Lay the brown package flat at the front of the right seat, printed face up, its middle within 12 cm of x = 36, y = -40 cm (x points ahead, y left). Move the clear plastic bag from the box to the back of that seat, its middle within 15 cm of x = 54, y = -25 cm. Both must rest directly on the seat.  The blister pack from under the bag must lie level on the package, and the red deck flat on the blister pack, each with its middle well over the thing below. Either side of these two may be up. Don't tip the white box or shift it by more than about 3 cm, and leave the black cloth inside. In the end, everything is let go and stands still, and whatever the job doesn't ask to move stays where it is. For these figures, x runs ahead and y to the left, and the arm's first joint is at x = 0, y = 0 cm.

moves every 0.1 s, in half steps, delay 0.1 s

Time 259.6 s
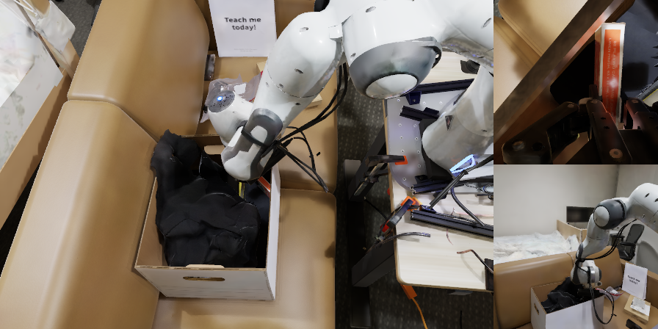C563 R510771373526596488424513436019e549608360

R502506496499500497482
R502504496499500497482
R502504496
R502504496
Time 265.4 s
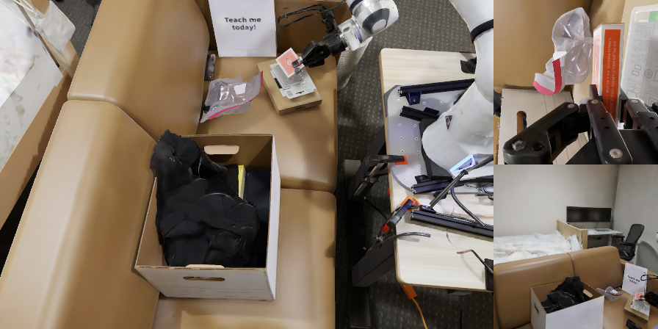C563 R539767477414544474540590519018e585631439

R491502520494508495490
R493492521496506494490
R494490517496504494490
R496492514496504494490
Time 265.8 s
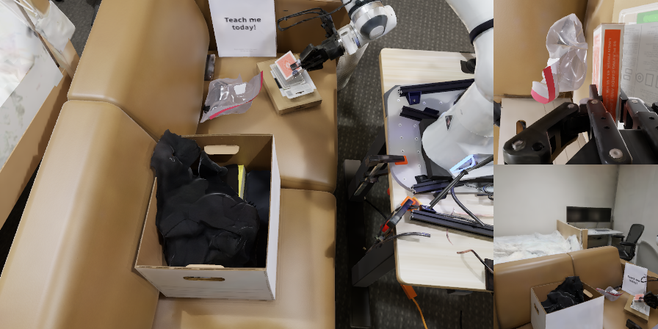C563 R539769478414544475541590516018e586634440

R498492510498502495490
R498492504
R500492500
R500492496
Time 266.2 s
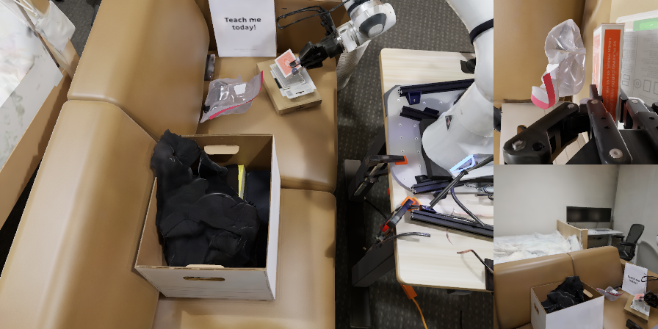C563 R538768480414545476542589515018e586633440

R501494494
R501496492
R504498491
R505500494
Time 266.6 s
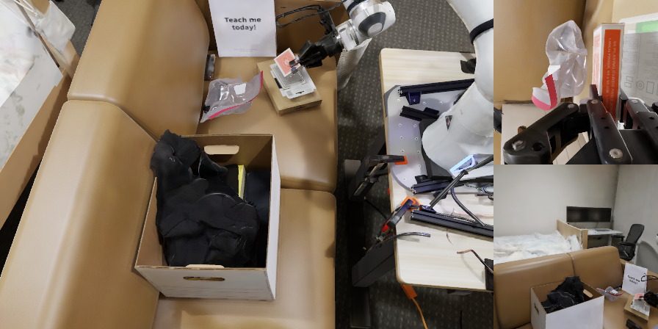C563 R538768479414545476543589515018e585633439

R504500495
R504500500
hold
hold
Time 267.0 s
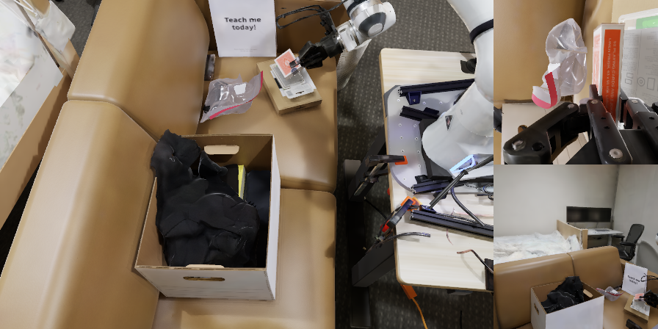C563 R538768479414545476543589515018e585632439

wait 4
R498514499503498499490
R498528499507498499490
R498536499507498499490
R498544499505498498490
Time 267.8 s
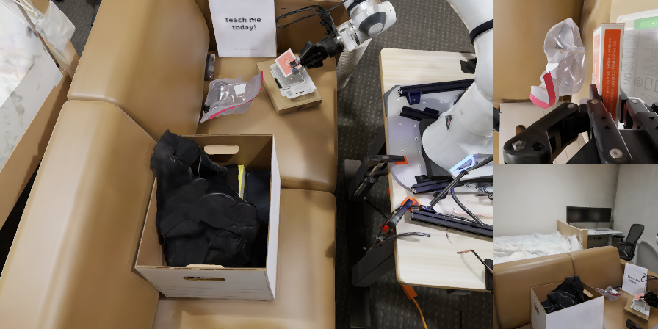C563 R539768479415547476544588516018e585632439

R497540501
R496534505
R511526514504500502518
R528522521503500503518
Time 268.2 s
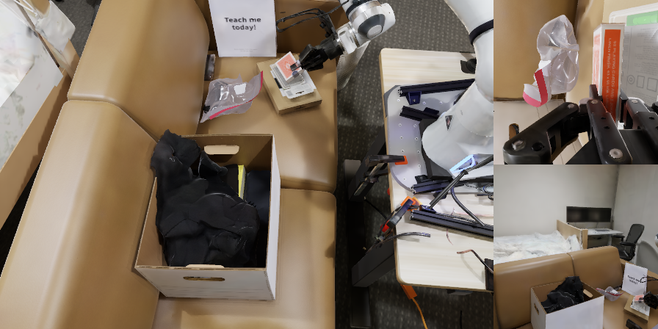C563 R539771478416548475545588517018e585634439

R544518529503500503518
R553516533501500503510
R556510532
R556506528499500506500e550524525
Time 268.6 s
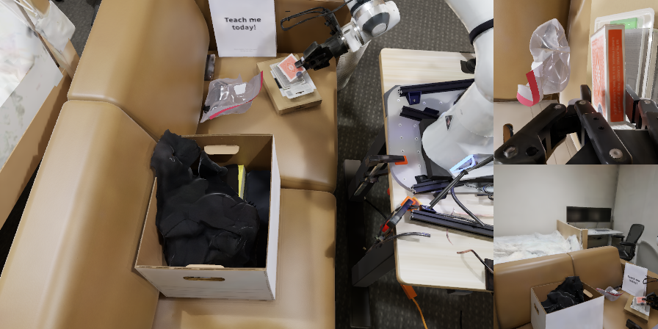C563 R546772483417550477547586518037e588634440

R542480519499498508500e541498521
R529454513499498508500
R516418509498500510500
R506390505499500508500
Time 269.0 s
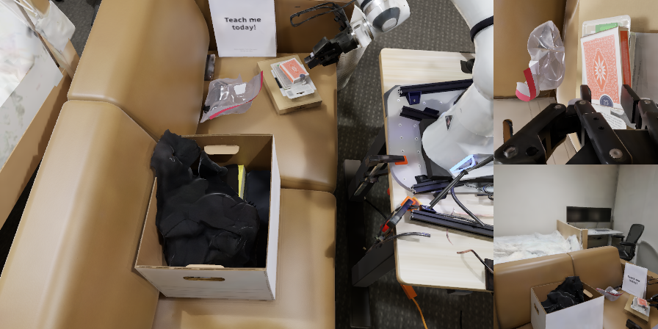C563 R552768486416550476546587518037e591631442

R503388499499500506500
R502396495
R501428487
R499458484
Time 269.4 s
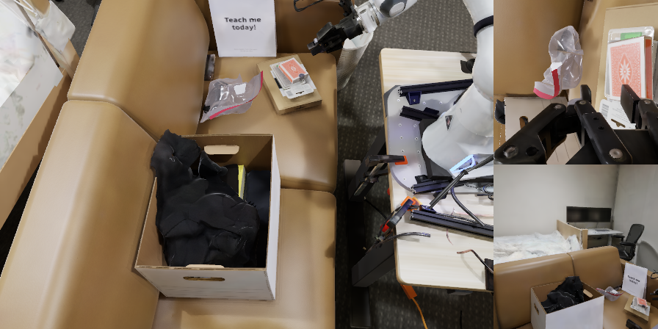C563 R553754488416549477545587520037e592622442

R499482482
R500494485
R501498489
R499498493
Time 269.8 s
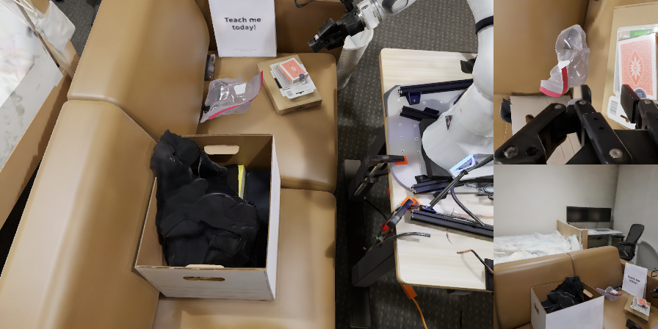C563 R553752486416548477545587519037e591618441

R500496496
hold
hold
hold
